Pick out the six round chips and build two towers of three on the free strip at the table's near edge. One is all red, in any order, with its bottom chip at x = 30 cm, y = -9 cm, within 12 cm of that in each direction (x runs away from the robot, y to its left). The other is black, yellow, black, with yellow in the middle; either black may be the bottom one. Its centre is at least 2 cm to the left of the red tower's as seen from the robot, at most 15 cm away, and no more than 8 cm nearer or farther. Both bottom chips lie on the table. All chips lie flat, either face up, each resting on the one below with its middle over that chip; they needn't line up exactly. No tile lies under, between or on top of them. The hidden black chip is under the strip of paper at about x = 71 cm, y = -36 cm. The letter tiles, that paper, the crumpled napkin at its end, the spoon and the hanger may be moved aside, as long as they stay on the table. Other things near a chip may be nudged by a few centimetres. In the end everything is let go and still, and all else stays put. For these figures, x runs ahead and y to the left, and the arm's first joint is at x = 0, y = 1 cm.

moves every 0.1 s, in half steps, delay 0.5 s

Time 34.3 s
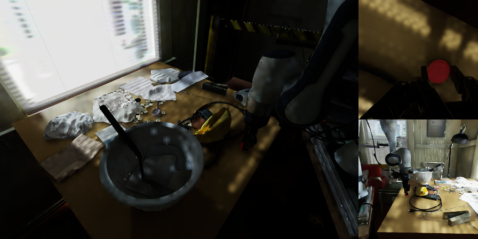C541 R565630363500600500474500403040e606465344

R380398518497454497500
R349412531500446497500
R331442540502438496500
R325470548502432493500
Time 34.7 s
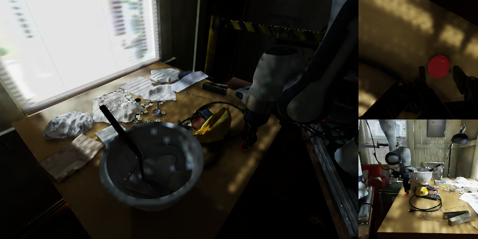C541 R564627363499600501477501403043e609463342

R319502551504428492500
R313526553504428489500
R310550555504430489500
R307564555503432487500
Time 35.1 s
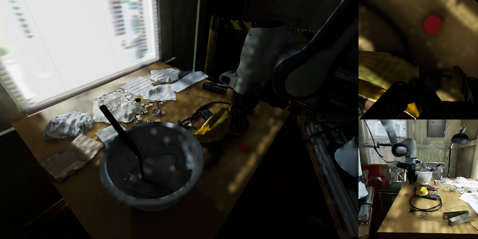C541 R547612364497600499499499400043e618459341

R315584552501438489500
R322600551500444490500
R358610544501460492500
R391616538501472492500
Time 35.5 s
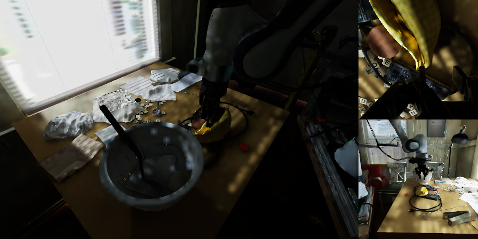C541 R522605368495600500533502406043e609464341

R432606530501484492500
R459590523499490493500
R477562519499494493500
R486540517499496493500
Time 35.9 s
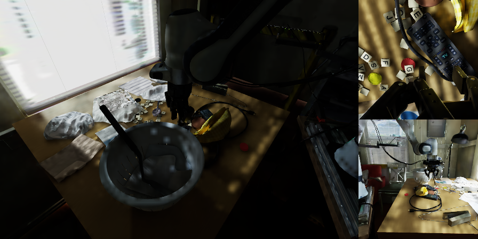C541 R498611373496600500560502420043e591476344

R490526516501498494500
R496522514501498494500
R499522514499498493500
R502524512499498493500
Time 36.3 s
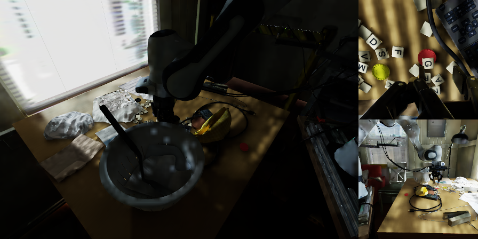C541 R488623375498600500566502425043e581488347

R500522513
R499518511
R498512507
R498504501
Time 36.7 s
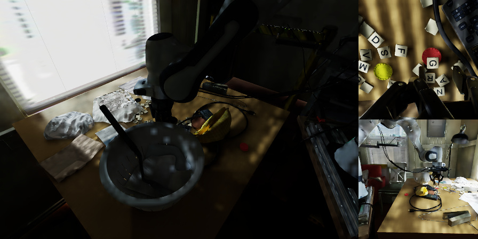C541 R486624376497600500567502426043e579491348

hold
R500494497
R502494499
R504496499
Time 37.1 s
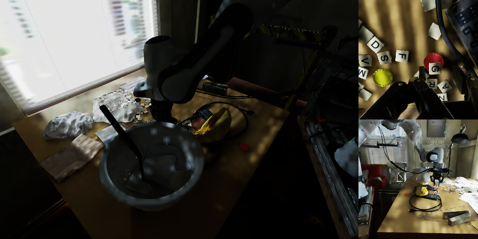C541 R487627377500600500567500426043e578493349

R504496499
R504496499
R504496499
R504496499
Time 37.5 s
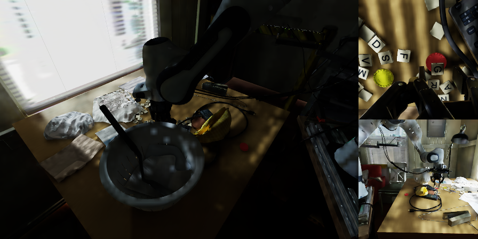C541 R486628377500600500568500426043e577494349

R504496499
R504504502
R504514502
R504518502
R504522502
R503520503
R501518504
R500514503
R498514504
R498512504
R498512504
R495510504
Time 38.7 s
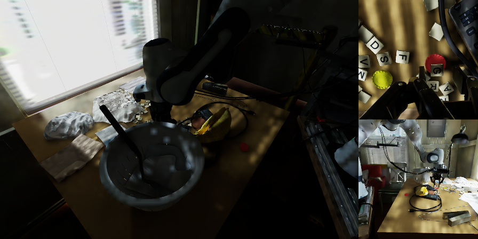C541 R486629377501600500568499426043e577494349

R494506502
R491502502
R493500501
R494498499
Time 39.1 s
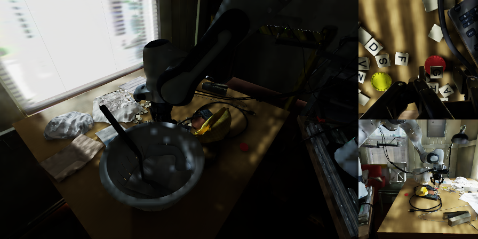C541 R487630377501600500568499426043e577495349

R496500498
R497500500
hold
R499500498500500500460
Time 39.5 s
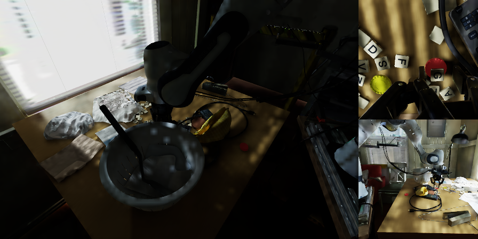C541 R487631378501600500567499426043e577495349

R499500498500500500460
R499500498500500500462
R500500500500500500472
R500500500500500500482
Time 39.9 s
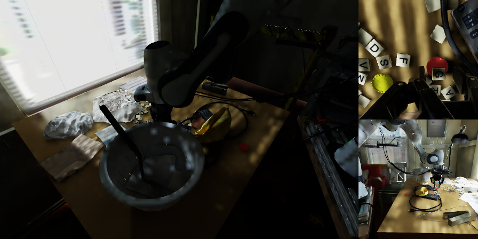C541 R486631378500600500567500426043e577495349

R500500500500500500483
R498492501500500500483
R498486501
R502478524
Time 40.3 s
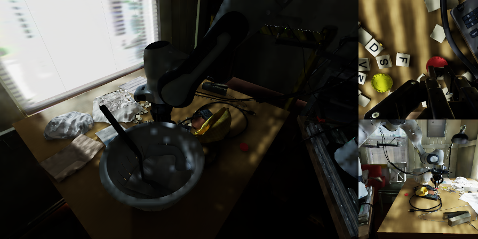C541 R486631378500600500567500426017e577495349

R510474546
R520480582
R531488607
R530502597
R527516574
R515520537
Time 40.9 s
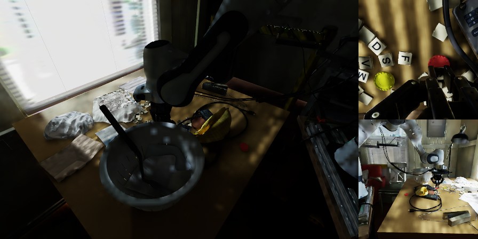C541 R486630379500600500567501426017e577495350

R505520509
R498514494499496498514
R496506493499496498514
R499500496499496498514
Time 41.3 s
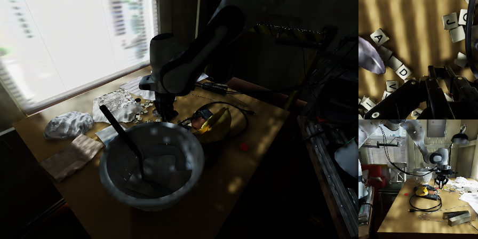C541 R488629393499600501566502425017e578495355

R499498498499498498505
hold
hold
hold
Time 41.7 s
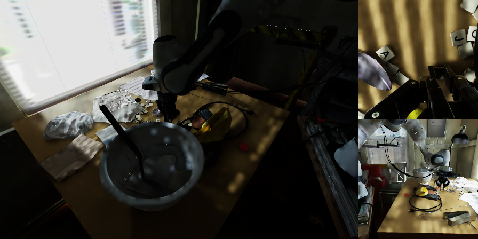C541 R490632396499600500566501425022e578497357

hold
hold
hold
hold
R502494499
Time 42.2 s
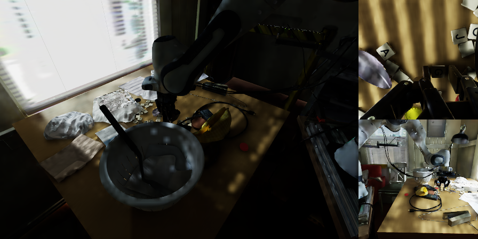C541 R489632396499600500567501426031e578497357

R502490499
R500478500
R502464499
R498454473500516500511
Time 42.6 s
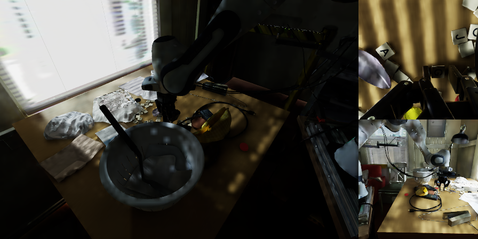C541 R490632396500600500567500426031e578498357

R498446447500532500511
R495460419502550499507
R497476399502560499500
R506498412502550499500
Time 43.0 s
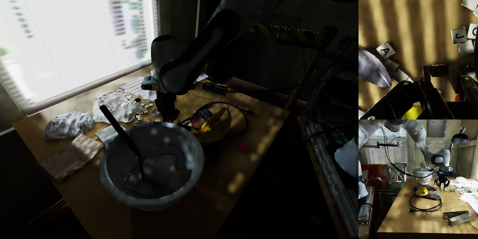C541 R489631396500600500567500426031e578497357

R513516435502538499500
R520512471503526500500
R517506496503518500500
R515502509504512502500
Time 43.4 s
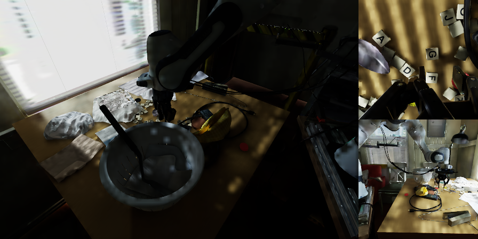C541 R486627389499600499557500418042e578496354

R510500510503510503500
R509500505503510503500
R508500501503508503500
R507498499503506503500
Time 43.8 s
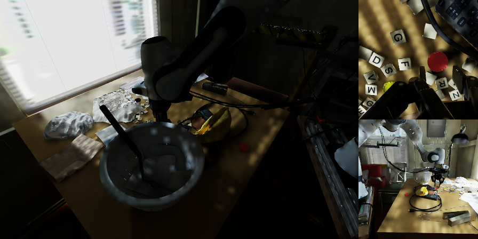C541 R485628378501600499544498410042e577495348

R506496498
R506494498
R503490497
R503490497
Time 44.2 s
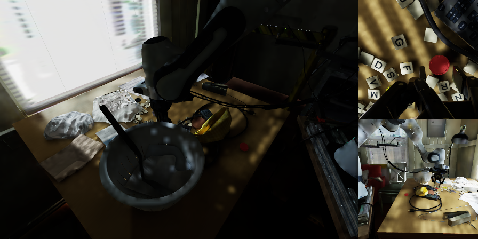C541 R486628379502600499542499409042e577495348

R502492499
hold
hold
hold
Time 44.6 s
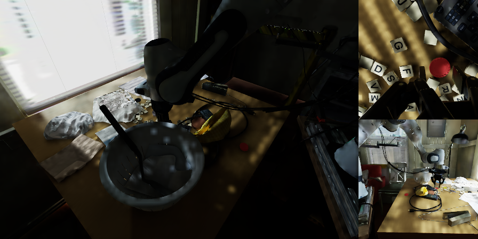C541 R487629380501600500540500408042e577495348

R500504500
hold
hold
hold
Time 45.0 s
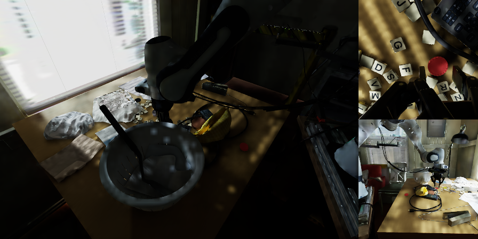C541 R487628379500600500539500408042e577494348

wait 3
R500508500500506500500
R503514497500512500500
R503520497500512500500
R502526499500508500500
R497528500
R496526501
R494520502
R491514502
R491510502
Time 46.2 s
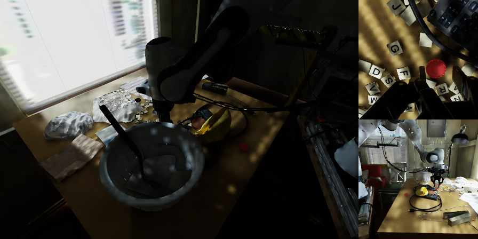C541 R488629379501600499536499407042e577494348

R491508502
R491506502
R491506502
R491506502
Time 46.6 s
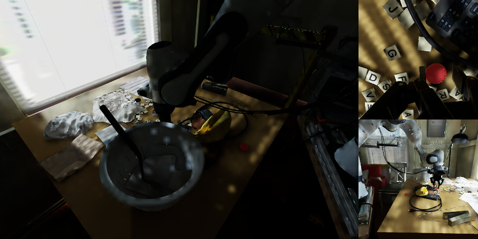C541 R489631379501600499536499407042e577495348

R493506501
R493504501
R493502501
R493500501
R496500501
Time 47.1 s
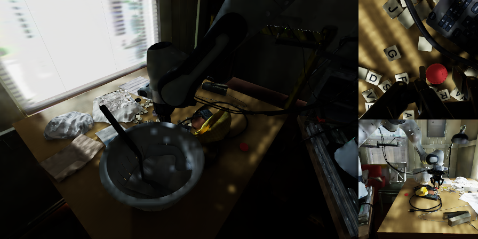C541 R488632379501600500535499406042e577495348

hold
hold
hold
hold
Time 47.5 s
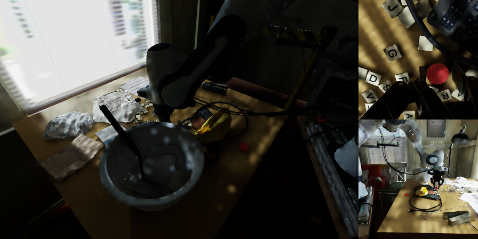C541 R488632379500600500535500406042e576496348

R503498500500500500460
R503498500500500500460
R503498500500500500462
R503498500500500500471
R503498500500500500471
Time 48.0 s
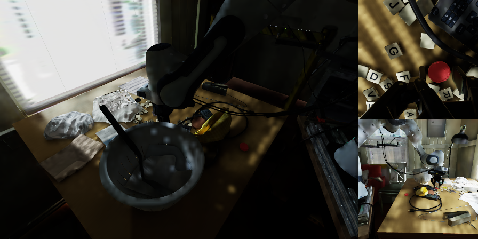C541 R487633379500600500535500406042e576496348

R503498500500500500471
hold
hold
hold
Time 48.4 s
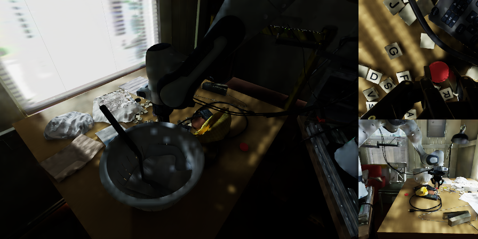C541 R487633379500600500535500406029e576496348

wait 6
R497496500
R493494501
R488490502
R484484503
R484466503
R487452503
R493430501
R499414498
R528396493
R555386486
R615400473501500494490
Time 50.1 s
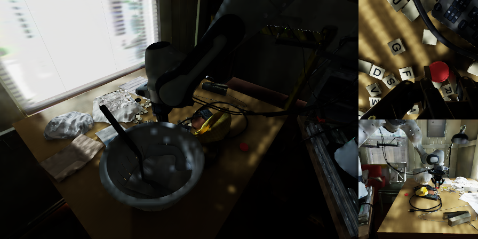C541 R486631380499600500535501406029e576496348

R666416462502498493490
R705442453502498493490
R720458449
R724478448
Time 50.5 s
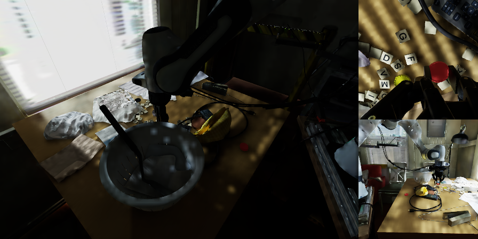C541 R484620380497600500534501406029e580490347

R724488448
R718504447
R711512448
R697534450
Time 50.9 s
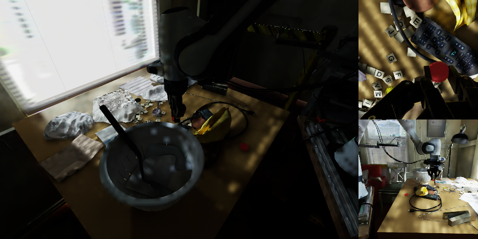C541 R502609376500600499534499406029e592475345

R682550454
R639566464502498506490
R596574475
R548566489
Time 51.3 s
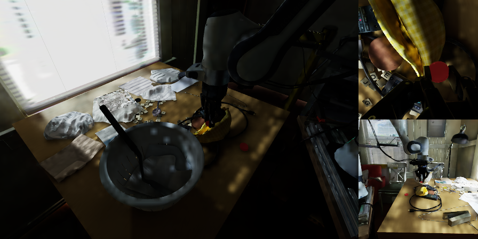C541 R533610370502600499534499406029e609463343

R513560500
R494546508
R486534511
R482524510
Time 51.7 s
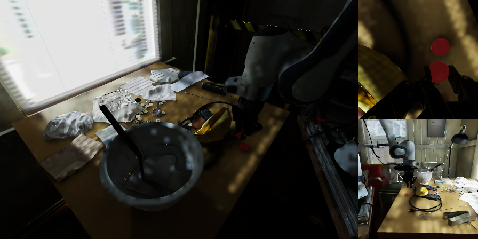C541 R560619363502600500533499406029e618460342

R478516511500494503490
R476512509500494503490
R478510511500494503490
R479508509
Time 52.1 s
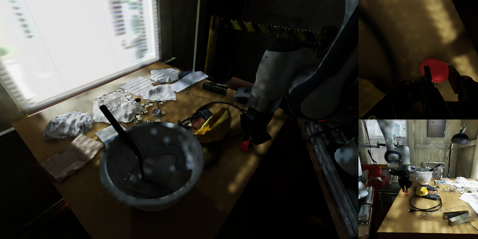C541 R567627361501600500532500405029e612462343

R479508509
R478508508
R478508508
R482508507
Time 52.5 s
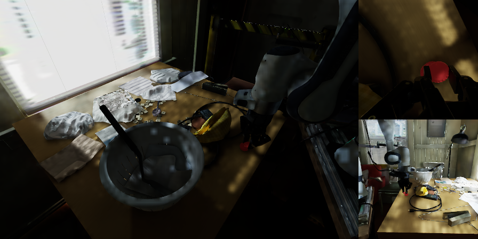C541 R567628361501600500532500405029e610463344

R489506506
R494504502
R498502501
hold
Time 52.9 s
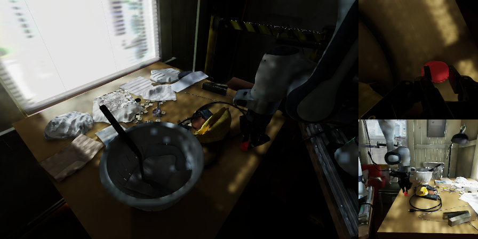C541 R566628362500600500533500406029e610463344

hold
hold
hold
hold
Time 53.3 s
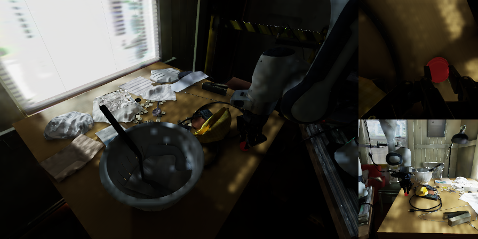C541 R564629363500600500535500406029e608464345

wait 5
R502500499
R502498499500500500514
R502498499500500500513
R502496499500500500513
R502494499500500500505
R500468503500502500509
R498444507500504500509
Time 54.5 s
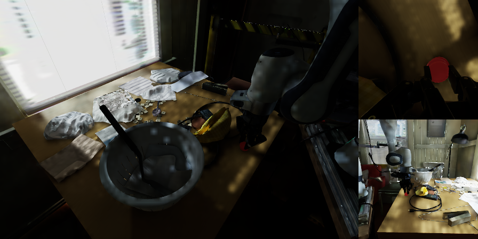C541 R564629363500600500535500406029e608464345

R479418543500516500506
R460402574499530498500
R438406608499542498500
R422420634499550498500
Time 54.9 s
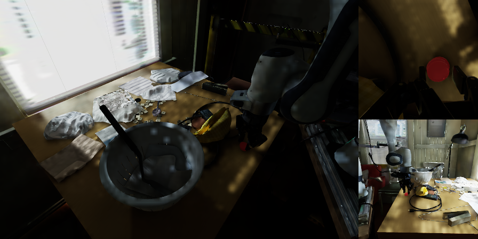C541 R563629363499600500535500406045e609464345

R415446648499554496500
R412468658498556494500
R409490663498558494500
R404508664498558491500
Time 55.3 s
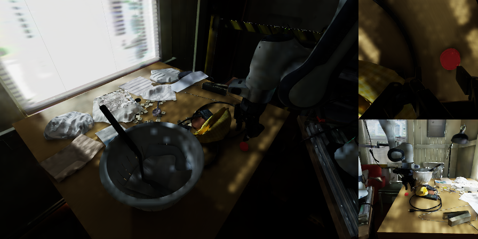C541 R560620370498600501527502404051e615461344

R401522667498558491500
R399532666498556491500
R397540668498556491500
R395546669498556491500
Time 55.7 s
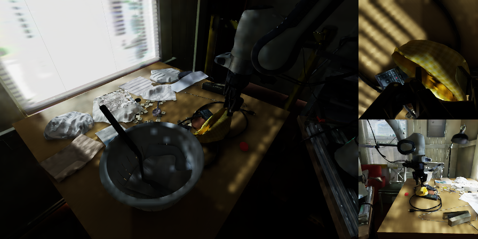C541 R548608391494600501502501400051e618460348

R395556669498554491500
R394564667496552493500
R398580659496548493500
R401594654496544493500
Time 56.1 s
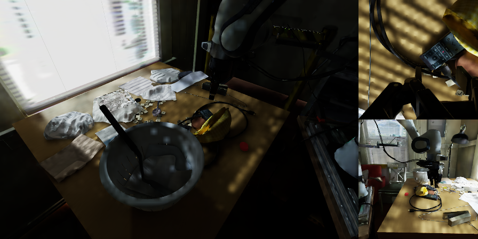C541 R535607415494600502475500403051e606467354

R417604620498532491500
R433610589498520491500
R451600548498510494500
R464584522498506494500
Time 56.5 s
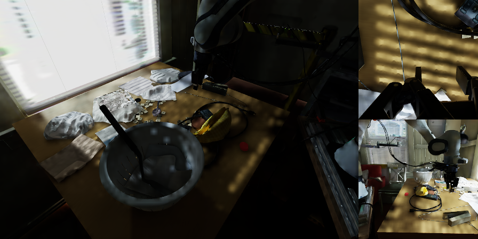C541 R523611438494600503450499413051e593481364

R474560506498504494500
R480540498496504495500
R483526496496504495500
R488520495496504495500
